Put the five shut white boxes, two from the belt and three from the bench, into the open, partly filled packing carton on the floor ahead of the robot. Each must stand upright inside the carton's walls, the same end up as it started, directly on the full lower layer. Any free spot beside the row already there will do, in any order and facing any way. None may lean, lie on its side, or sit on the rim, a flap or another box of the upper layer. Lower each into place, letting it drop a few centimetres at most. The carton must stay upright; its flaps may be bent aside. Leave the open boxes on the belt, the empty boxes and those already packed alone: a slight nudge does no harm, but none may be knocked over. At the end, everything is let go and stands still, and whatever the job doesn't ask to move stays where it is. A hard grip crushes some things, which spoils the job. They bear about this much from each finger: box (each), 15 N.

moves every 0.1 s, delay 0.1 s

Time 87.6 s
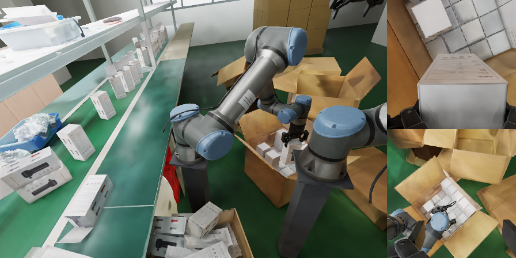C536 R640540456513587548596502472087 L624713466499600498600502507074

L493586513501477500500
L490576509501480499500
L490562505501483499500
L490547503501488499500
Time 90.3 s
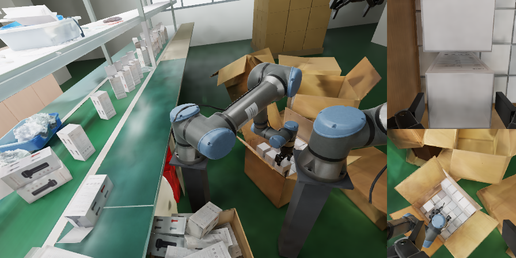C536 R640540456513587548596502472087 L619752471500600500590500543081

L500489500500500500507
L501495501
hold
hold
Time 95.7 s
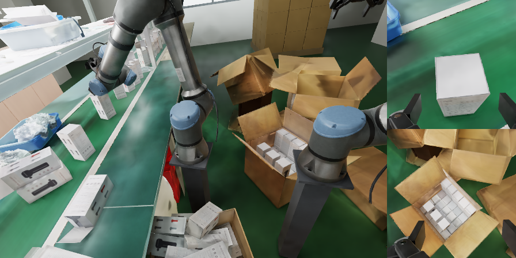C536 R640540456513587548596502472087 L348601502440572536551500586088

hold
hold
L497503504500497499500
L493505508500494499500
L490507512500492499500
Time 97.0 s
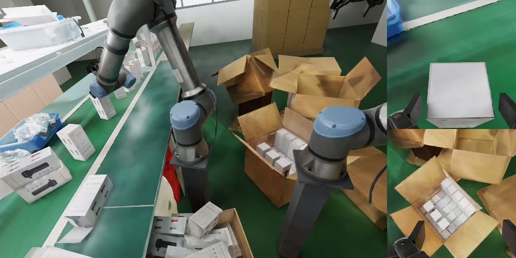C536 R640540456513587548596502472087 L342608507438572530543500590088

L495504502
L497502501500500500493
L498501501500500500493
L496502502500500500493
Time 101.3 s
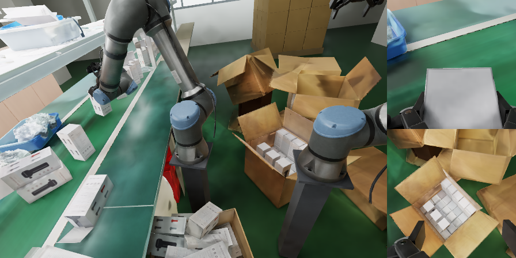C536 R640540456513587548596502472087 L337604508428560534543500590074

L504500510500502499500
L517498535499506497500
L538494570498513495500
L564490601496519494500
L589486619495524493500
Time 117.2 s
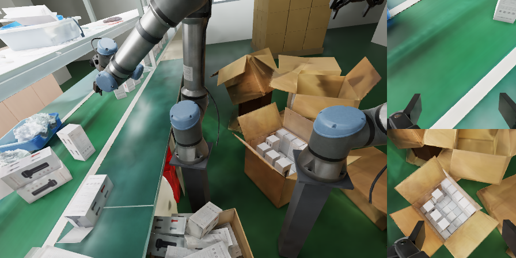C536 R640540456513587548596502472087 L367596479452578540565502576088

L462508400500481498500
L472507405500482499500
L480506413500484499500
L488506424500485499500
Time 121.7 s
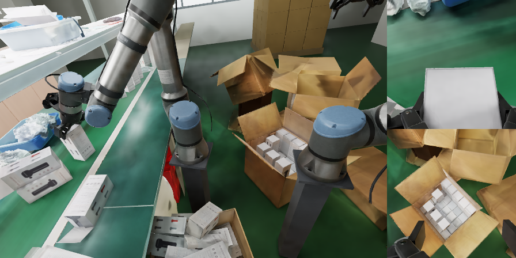C536 R640540456513587548596502472087 L343612418444580519531500595074

L500487500
L501494501
hold
hold
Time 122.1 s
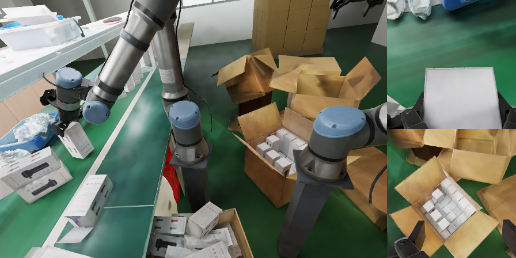C536 R640540456513587548596502472087 L343609418443580519531500595074

hold
L499498500502500505500
L499496501503500510500
L499495500505500514500
L499495500505500513500
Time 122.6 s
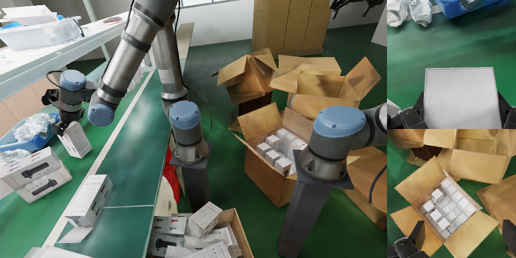C536 R640540456513587548596502472087 L342607418437575521532500595074

L500496499503500508500
L500497500501500503500
hold
hold
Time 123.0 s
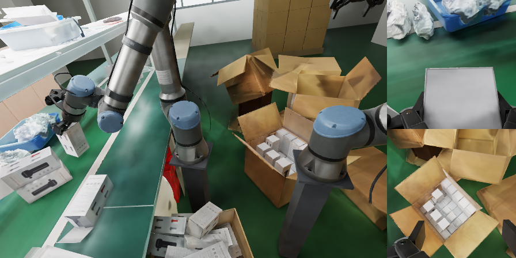C536 R640540456513587548596502472087 L342606418430568523532500595074

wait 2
L502499506
L507498521500503499500
L515497542500508498500
L526496564499513497500
L537495580498517496500
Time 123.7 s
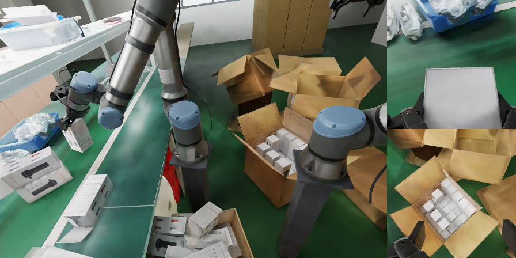C536 R640540456513587548596502472087 L345605428433569527537499593074

L551494592498520496500
L565494597497522495500
L580494598497524495500
L593495594496526495500
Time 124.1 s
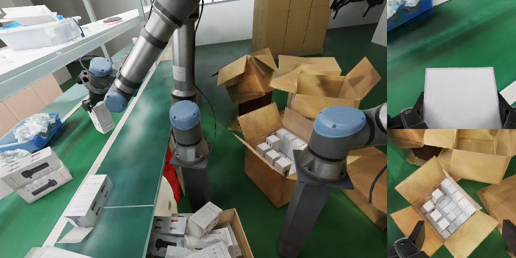C536 R640540456513587548596502472087 L365603461446573541560499580074

L604496584495527496500
L613498572494527496500
L616499558494526496500
L615500543495526497500
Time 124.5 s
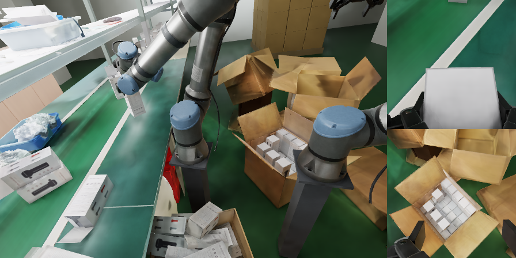C536 R640540456513587548596502472087 L403601492466579551583499556074

L609501529495524498500
L600502516495522499500
L587502507495519499500
L570502500496516499500
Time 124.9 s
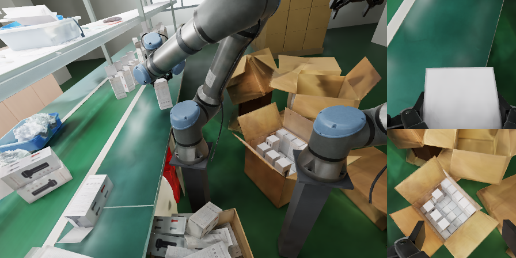C536 R640540456513587548596502472087 L442601502484583554596500529074

L552502497496512499500
L532503497498507500500
L514502498499503500500
L503501499
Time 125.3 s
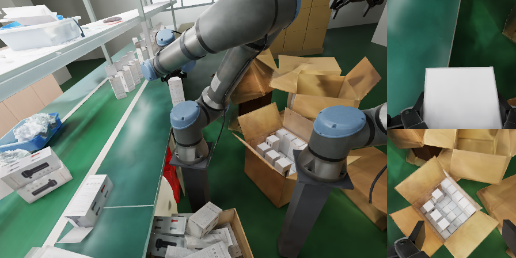C536 R640540456513587548596502472087 L460602502492585552599500515074

hold
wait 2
L501500502
L505500506499502500500
L512500512498503499500
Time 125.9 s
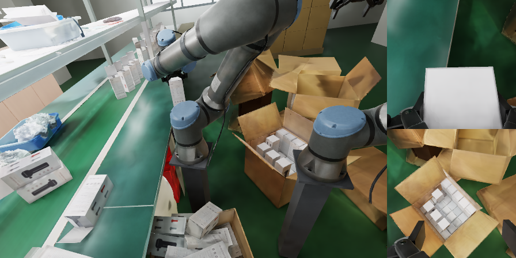C536 R640540456513587548596502472087 L461602502493585552599500514074

L520501518498504499500
L528502524497505498500
L536504529497506498500
L545507534496507498500
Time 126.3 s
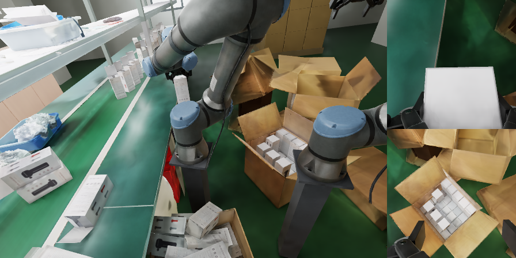C536 R640540456513587548596502472087 L468602509497587550600498509074

L557511537496508499500
L568515538496509499500
L580520537496509499500
L591526533496509500500
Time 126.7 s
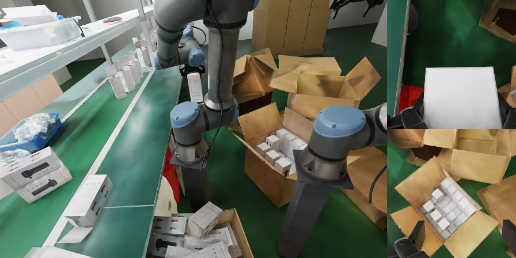C536 R640540456513587548596502472087 L490607522503589545600497499074

L603532528496509501500
L612538519497510501500
L619543508498510501500
L624547494499510501500
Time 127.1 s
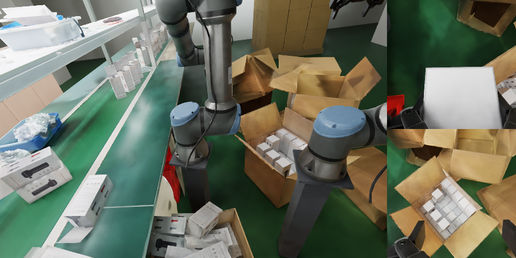C536 R640540456513587548596502472087 L527618532508591541599497487074

L625551480499509501500
L623554468500509501500
L616555457501509501500
L607554448501509501500
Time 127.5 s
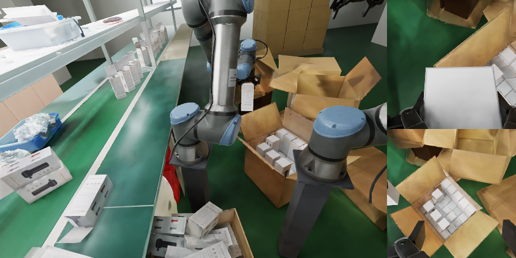C536 R640540456513587548596502472087 L573637525512591539597498475074

L595552442501508501500
L581548440501506501500
L566542443502505500500
L551535450501504500500
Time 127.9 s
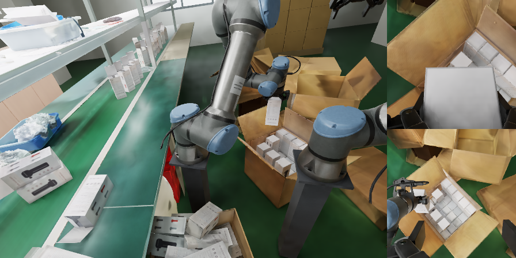C536 R640540456513587548596502472087 L607655504514591539594500466074

L536526462501504500500
L521516476
L509507490
L503502497
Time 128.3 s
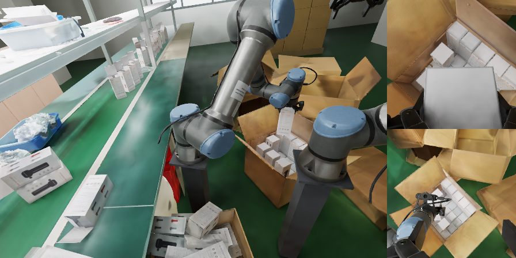C536 R640540456513587548596502472087 L619664492516590540592500462074

hold
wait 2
L501504502500499500500
L506513508500496500500
L513527517500491501500
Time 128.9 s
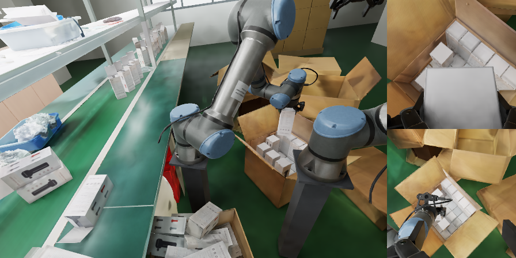C536 R640540456513587548596502472087 L620665492516590540593500463074

L520541525500486502500
L523555530501482502500
L524566532502479502500
L522577531503477502500
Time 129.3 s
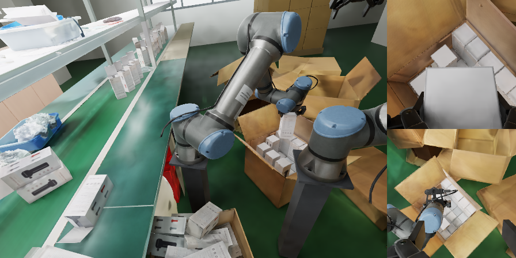C536 R640540456513587548596502472087 L627681501507590543598502480074

L520584529504476502500
L515588525506475501500
L509590520507476501500
L502587514508478501500
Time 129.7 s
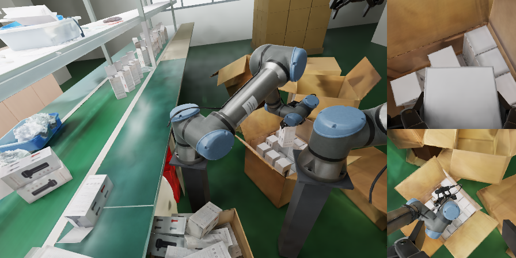C536 R640540456513587548596502472087 L634711512491587548599504512074

L497581509508480500500
L494572505508482500500
L492560502507486500500
L492545500506490500500
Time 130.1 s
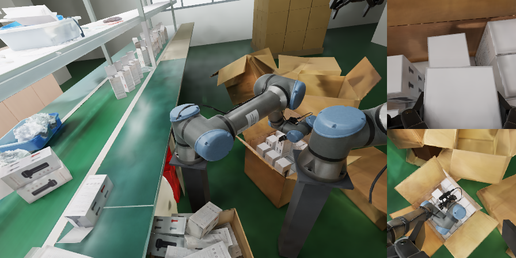C536 R640540456513587548596502472087 L633740515478582552593502536074

L494528499504494500500
L497512499502497500500
L499503500
hold
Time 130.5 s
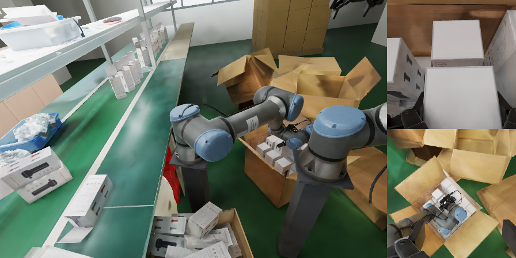C536 R640540456513587548596502472087 L631749515474580554590500543074

hold
hold
L501505501
L501511501
L501516500
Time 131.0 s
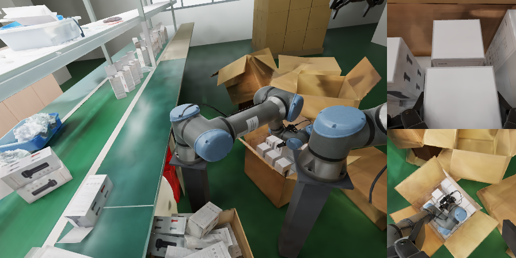C536 R640540456513587548596502472087 L631750515474580554590500543074

L499515500
L499510500
L499506500
L500502500500500500507
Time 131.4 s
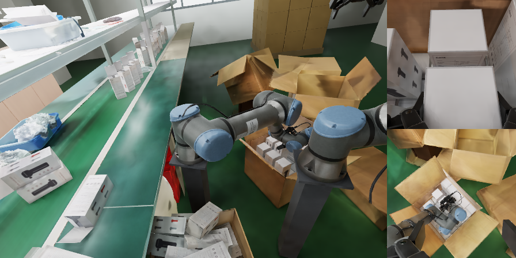C536 R640540456513587548596502472087 L631755515474580554590500543074

L500500500500500500507
L500494500500500500507
L500488500
L501482500
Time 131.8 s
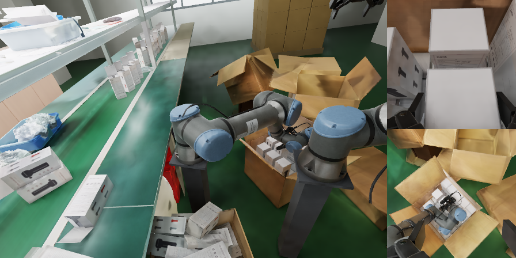C536 R640540456513587548596502472087 L631754515474580554590500543081

L501481501
L501482501
L501484501
L501485500500500500507
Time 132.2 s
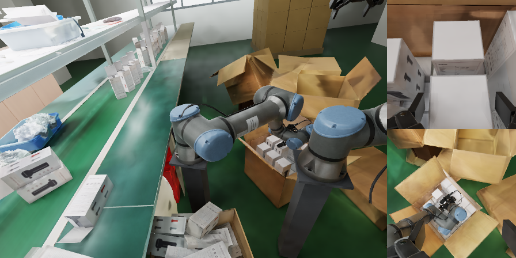C536 R640540456513587548596502472087 L631748515474580554590500543081

L501485500500500500507
L501490500500500500506
L501495500
hold
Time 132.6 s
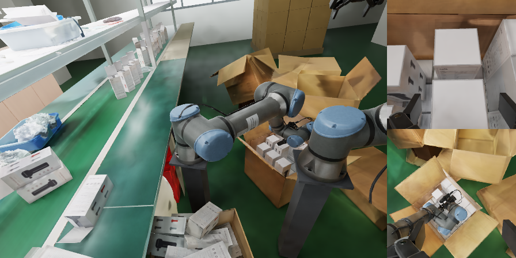C536 R640540456513587548596502472087 L631744515474580554590500543088

hold
L501493501499500500500
L502477503495500498500
L502454504491500497500
L499433504487500495500
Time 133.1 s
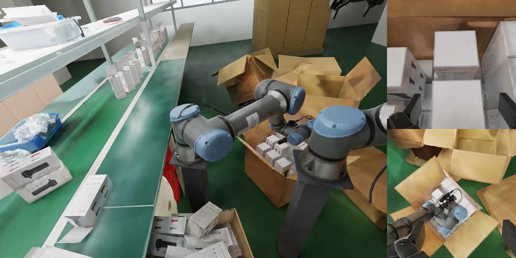C536 R640540456513587548596502472087 L632740515475582552590501543088

L495419499485500494500
L488413493484500493500
L484413487485500492500
L481422483487500492500
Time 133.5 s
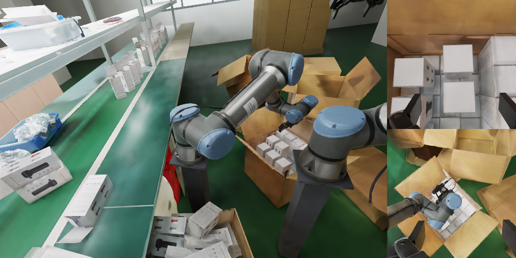C536 R640540456513587548596502472087 L629711514482592535590502543088

L482438483489500494500
L487460488493500496500
L494482495497500498500
L497496499
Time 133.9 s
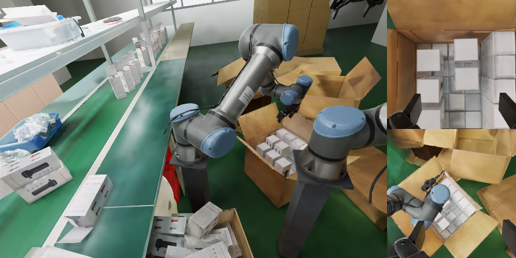C536 R640540456513587548596502472087 L624690509489596524590500543088

hold
hold
hold
hold
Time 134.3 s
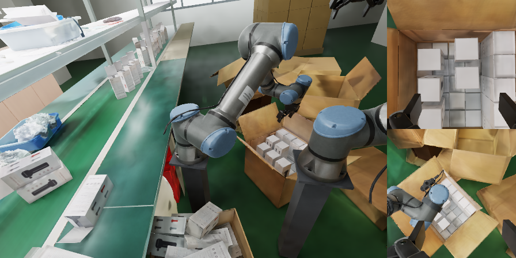C536 R640540456513587548596502472087 L624690508489597524590500543088

hold
hold
hold
hold
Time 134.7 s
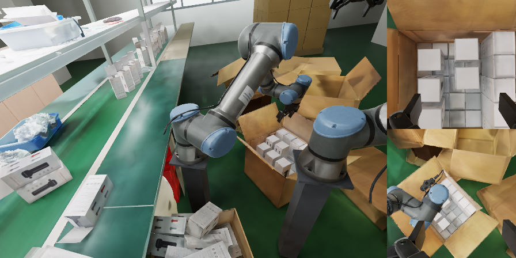C536 R640540456513587548596502472087 L623690509489597524590500543088

hold
hold
hold
hold
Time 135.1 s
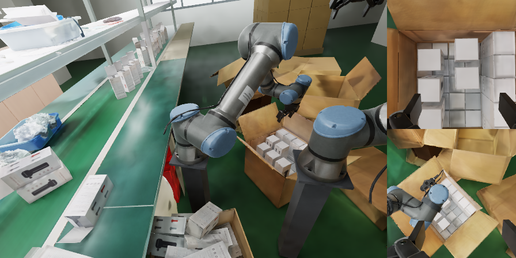C536 R640540456513587548596502472087 L623690509489597524590500543088

hold
hold
hold
hold
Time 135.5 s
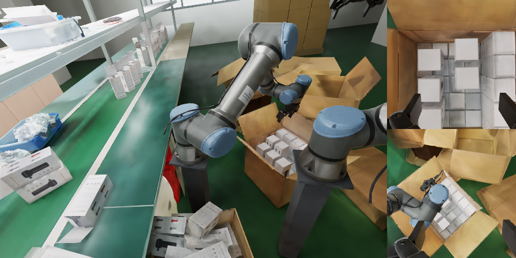C536 R640540456513587548596502472087 L623690509489597524590500543088

done
